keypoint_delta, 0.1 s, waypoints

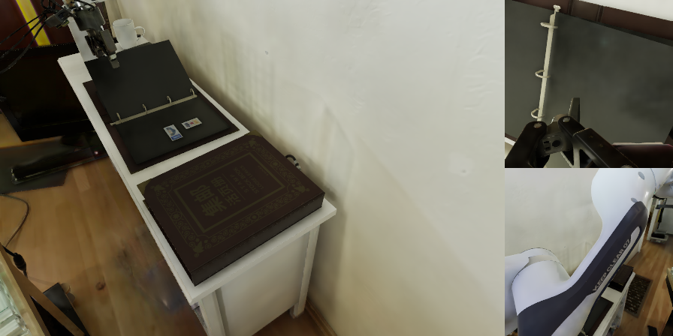R -447 457 940, 23 94 -24, -68 34 65, 76. Camera 570, -2 69 72, 100 3 0

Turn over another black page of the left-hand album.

R505563490505504513512498509
